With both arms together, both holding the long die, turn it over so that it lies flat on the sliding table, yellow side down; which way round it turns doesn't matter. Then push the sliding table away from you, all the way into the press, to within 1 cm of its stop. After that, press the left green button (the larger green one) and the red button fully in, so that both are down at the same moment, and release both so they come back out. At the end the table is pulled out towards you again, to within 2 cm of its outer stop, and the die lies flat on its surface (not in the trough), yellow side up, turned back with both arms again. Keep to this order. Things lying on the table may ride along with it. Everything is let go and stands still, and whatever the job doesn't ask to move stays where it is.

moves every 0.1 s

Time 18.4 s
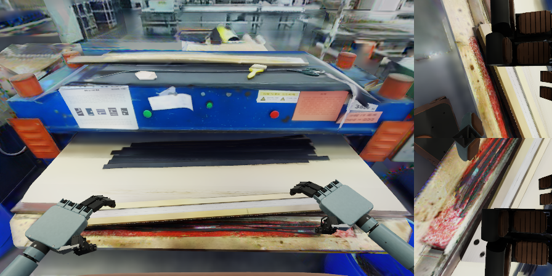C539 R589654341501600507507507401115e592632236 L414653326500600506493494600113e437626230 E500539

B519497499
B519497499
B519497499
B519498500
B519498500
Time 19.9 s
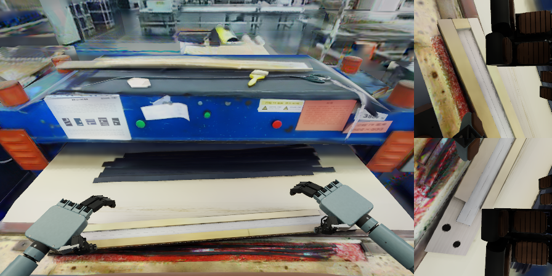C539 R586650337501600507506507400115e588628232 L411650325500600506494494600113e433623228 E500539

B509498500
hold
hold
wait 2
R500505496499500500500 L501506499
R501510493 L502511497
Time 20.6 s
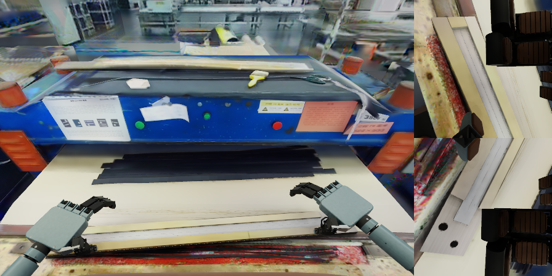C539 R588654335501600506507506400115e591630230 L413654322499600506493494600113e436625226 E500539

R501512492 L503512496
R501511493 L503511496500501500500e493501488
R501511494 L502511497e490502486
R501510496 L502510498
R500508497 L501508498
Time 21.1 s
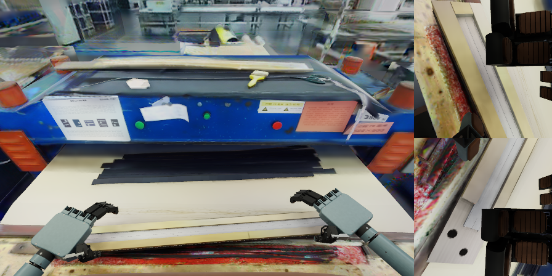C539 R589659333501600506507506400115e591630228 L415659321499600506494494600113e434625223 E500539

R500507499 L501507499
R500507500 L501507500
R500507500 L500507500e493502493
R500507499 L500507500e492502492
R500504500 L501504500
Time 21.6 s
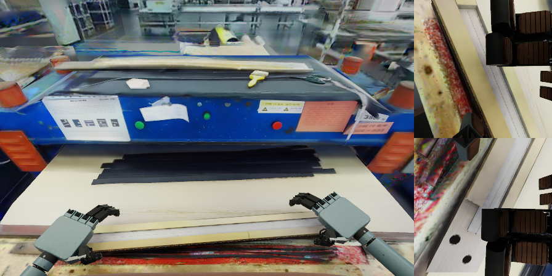C539 R589663332501600506507506400115e591630228 L415663321500600506494494600113e432625221 E500539

R500504500 L500503500
R500505500 L500505500
R500505500 L501505500
R500504500 L500504500
R500504500 L500504500e495501495
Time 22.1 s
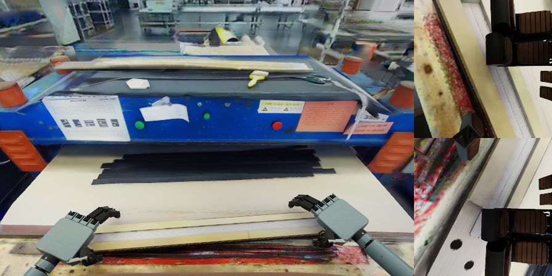C539 R589665332501600506507506400115e591630228 L415665321500600506494494600113e432626221 E500539

R500503500 L500503500e494501494
R500501500499500501460 L501502499500500500460
R500500500499500501460 L500501500500500500460
R500500500500500500472 L500500500500500500475
R500500500500500500476 L500500500500500500478
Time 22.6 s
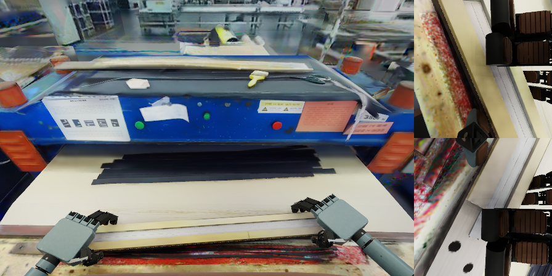C539 R588666332499600505507505400078e591630228 L415665321500600506494494600079e430626220 E500539

R500500500500500500481 L500500500500500500480
R500500500500500500481 L500500500500500500480
R500500500500500500481 L500501500500500500480
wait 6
R500495500 L500494500
R500489500 L500488500
R500490500 L500491500
R500496500 L500496500
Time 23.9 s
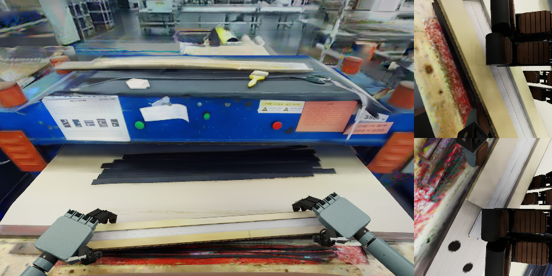C539 R589663332500600504507504400078e591630227 L415662320499600506494494600079e430626219 E500539

hold
hold
hold
R500500495 L499501497
R500501489 L499501493500501500490
R500501486500501500490 L500501492
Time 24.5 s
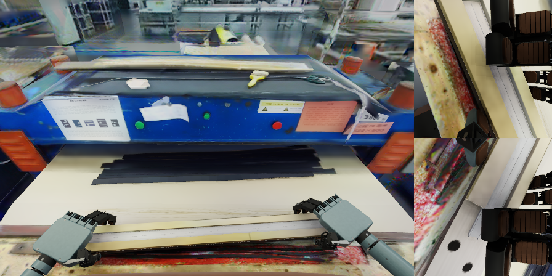C539 R589663329500600505507505400078e591630225 L415663319500600506495494600079e430625218 E500539

R500501485 L500501492
R500501486500501500490 L499501492500501500490
R500501486 L499501492
R500501486500502500490 L500501492500501500490
R500501487 L500501492
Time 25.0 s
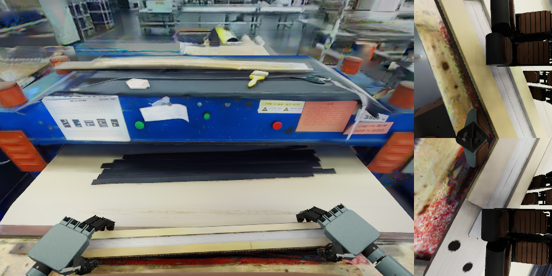C539 R589663321500600505504505400078e588628217 L415663314500600506496494600079e430625215 E500539

R500501486 L500500492500501500490
R500501486 L500500492e494499491
R500502486500501500490 L499501492500501500490e494499491
R500501486 L500501492
R500501485500502500490 L500501492500501500490
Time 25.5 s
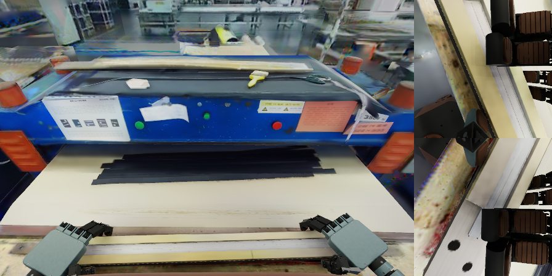C539 R589663314500600505503505400078e586625211 L415663310500600506498494600079e428624211 E500539

R500501486 L500501492
R500501486 L499501492500502500490
R500501487 L499501492
R500501487500501500490 L500501492
R500502486 L500501492
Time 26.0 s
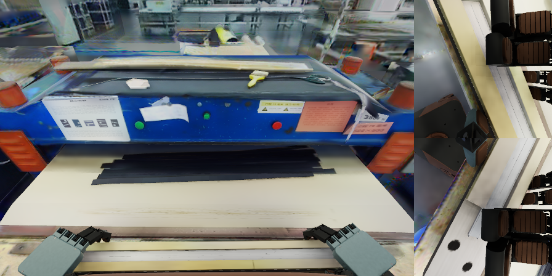C539 R588664307501600506501506400078e584622205 L414663306500600506500494600079e427623208 E500539

R500502486500502500490 L500501492500501500490
R500501486 L500501492
R499504486 L499504491
R500505487 L499506490
R500506487 L500506489
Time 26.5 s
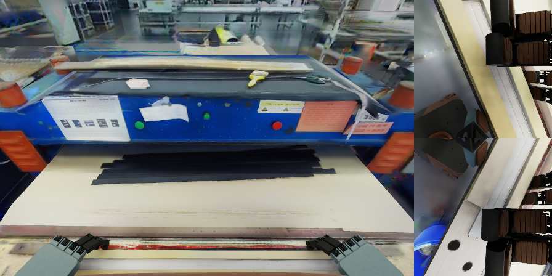C539 R588665299501600506500506400078e581619200 L414665301500600506501494600079e427622206 E500539

R500506488 L500505490500501500490
R500508491 L500508492
R500511492 L500511492
R500509495 L500509495
R500506499 L500506499
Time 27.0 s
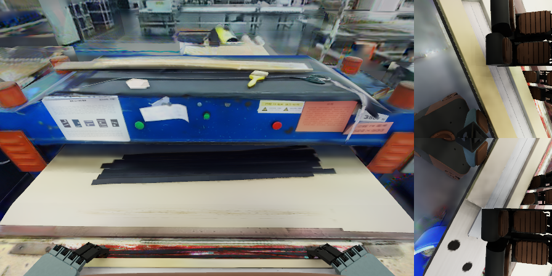C539 R588669296501600506500506400078e581618199 L414669297500600506502494600079e427622204 E500539

R500504500 L500502499502500500540
L500500497504500500540
L500500497510500502532
L500500499516499503514
L501502501517499503506
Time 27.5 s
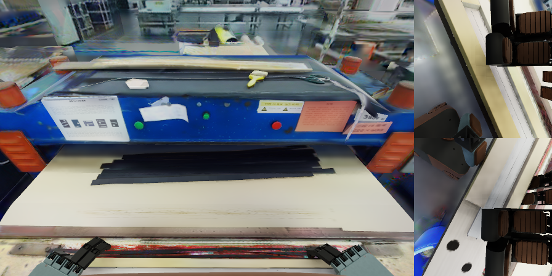C539 R588669296500600507500507400078e581618199 L414669297495596526502474597117e427623206 E500539

L501502502517499503500
L501503503517499503500
L501503504516498503500
L501503504516498502489
L501503505516498502489
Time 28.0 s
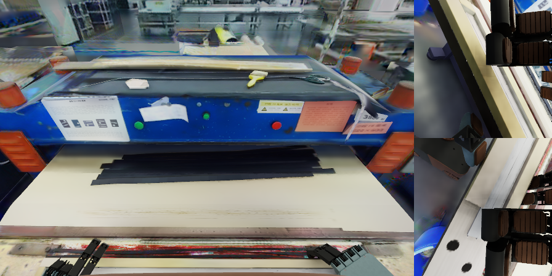C539 R588669296500600507500507400078e581618199 L414670298487582556501444583112e421628215 E500539

L500502506515499501471
L500502505513501499476
R500499498502501500540 L500501503507501500475
R500499497504501500540 L500500502501501499479
R500500498510500498534
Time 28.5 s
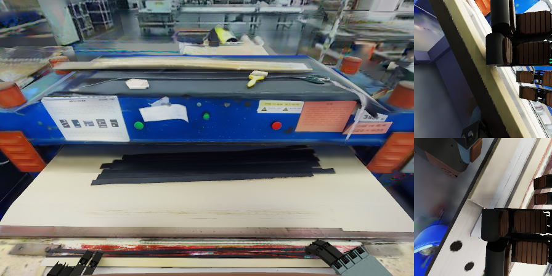C539 R588669295503599513499513401109e581618199 L414671300487573567502432574061e413631224 E500539

R500500499516500496515
R499501500517501497506
R499502502517502498500
R500503502516502498500
R500503503516502497500
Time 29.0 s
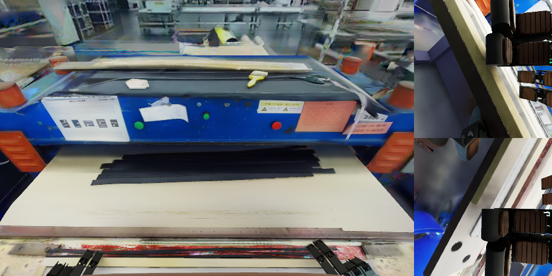C539 R588670296511589544499545411119e583622205 L414671300487573567502432573062e413631224 E500539

R500502505516502496489
R499502505516502497489
R500502505515501499472
R501502505514500501477
R501499504507500501460 L500498500500500500477
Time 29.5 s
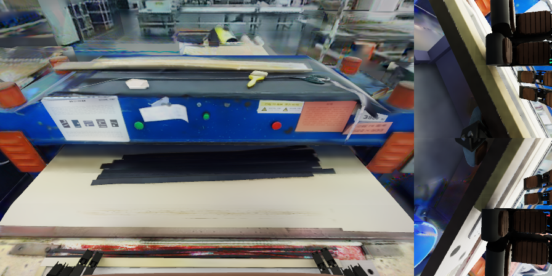C539 R588670298515573567500568426070e592627217 L414670300487573567502432573058e413631224 E500539

R501496502501500501460 L500496500500500500477e501498491
R500494500500500500460 L500494500500500501460e502497489
R500493500500500500464 L501493500500500501465
R500494500500500500468 L501494500500499500469
R500495500500500500472 L500495499500500500479
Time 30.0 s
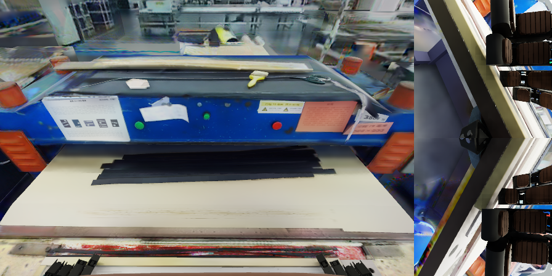C539 R588667298515573567500568426034e590627215 L414667300487573567502433574034e415630220 E500539

R500497499500500500480 L500497499500500500480
R500499499500500500482 L499499500500500500481
R500494502497500500482 L500494502497500500481
R500488504494500500482 L500489504495500500490
R500487504494501499490 L500487504494499501490
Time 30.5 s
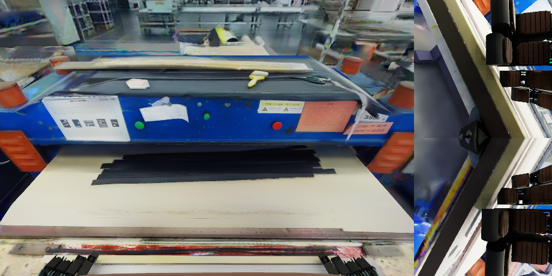C539 R588664299514577562499563422033e585625211 L414664301488577563502437578033e418628215 E500539

R500488504495501499490 L499488504494499501490
R500491503496500500490 L499491502496499500490
R500492502497500500490 L500493502497500500490
R500496501 L500496501
hold
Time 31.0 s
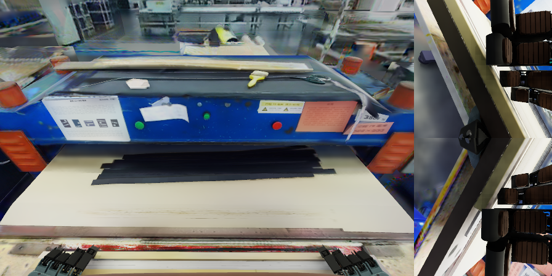C539 R588660300515581557499558419033e580622207 L414660302487581558502442581033e424626211 E500539

hold
hold
R500496504494500500490 L500496505494500500490
R500493509487500500490 L500493509487500500490
R500491509486500500490 L499492509486499501490
R500490509487500499490 L499491509487499501490
